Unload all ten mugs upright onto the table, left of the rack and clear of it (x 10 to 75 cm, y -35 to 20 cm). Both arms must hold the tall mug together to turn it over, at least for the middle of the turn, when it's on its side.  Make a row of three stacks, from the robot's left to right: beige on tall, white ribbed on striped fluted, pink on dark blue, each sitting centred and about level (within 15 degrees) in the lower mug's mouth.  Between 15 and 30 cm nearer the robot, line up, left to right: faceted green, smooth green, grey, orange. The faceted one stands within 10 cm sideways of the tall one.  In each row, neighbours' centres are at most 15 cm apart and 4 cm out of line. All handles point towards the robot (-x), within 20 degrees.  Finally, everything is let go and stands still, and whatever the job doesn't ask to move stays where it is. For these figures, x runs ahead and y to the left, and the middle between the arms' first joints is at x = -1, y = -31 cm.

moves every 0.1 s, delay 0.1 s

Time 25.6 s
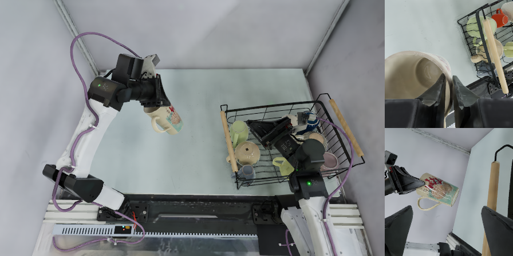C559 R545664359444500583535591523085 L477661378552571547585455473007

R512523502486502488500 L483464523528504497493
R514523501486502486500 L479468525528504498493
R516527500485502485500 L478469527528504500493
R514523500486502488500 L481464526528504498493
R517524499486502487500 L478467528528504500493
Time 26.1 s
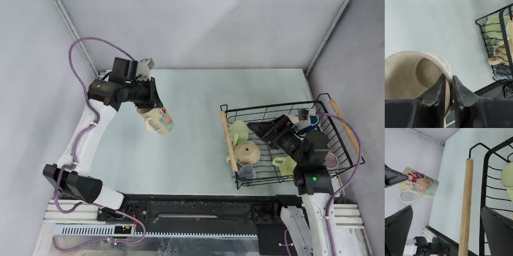C559 R548669359447518583554582517085 L469670383547574548588461474007

R519526496485501485500 L477470530528504501493
R517521496486502488500 L481467528528504500493
R519522495486501487500 L478470529528504502493
R520525493485500485500 L477471532528504503493
R518522493486501488500 L480467530528504502493
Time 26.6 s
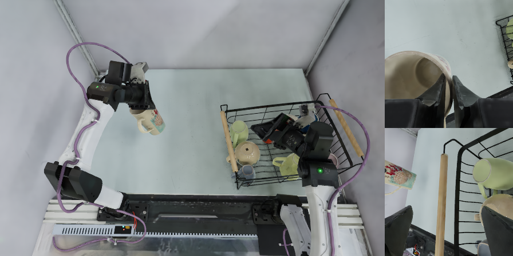C559 R554674359452535581571569512085 L460678387541577549591467475007

R521522492486501487500 L476470532528503503493
R523524490485501486500 L474473535528503505493
R522520490487502489500 L478471533528504504493
R524520490486502487500 L474474535527503505493
R527522487485501485500 L472476538527503507493
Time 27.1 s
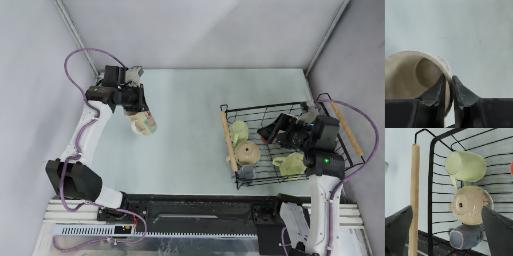C559 R562679359461552576585552509085 L452686391535579551593474475007

R524519488487502488500 L475473536527503506493
R528521487486502486500 L472478538526503507493
R530523484485502485500 L469482541526502509493
R526518486486503488500 L473479539525502508493
R530519485486503486500 L469483541525502509493
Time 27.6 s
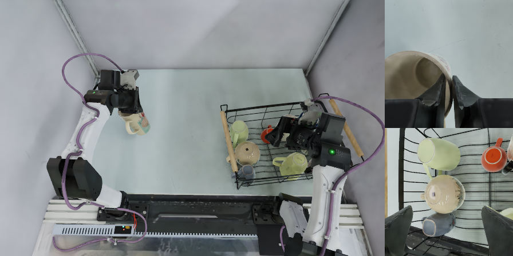C559 R570684357470565570594533510085 L444694395530579553595480475007

R533522482485502485500 L467483542525502510493
R528519483486503488500 L470478541525502509493
R530520481485502487500 L468481542525502510493
R529521480485501487500 L469481541525502510493
R529520480486502488500 L470480540525502510493
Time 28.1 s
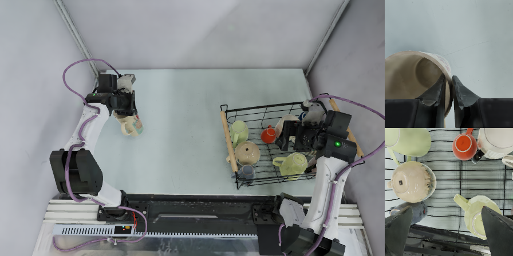C559 R580689354481576563598514512085 L436703399525581554596486476007

R526520480487503490500 L472479539524502510493
R521519481488503493500 L477475538524503509493
R517519482488504495500 L480471536525503508493
R513519483489505497500 L481469535524503508493
R510519483489505499500 L482467534524502507493
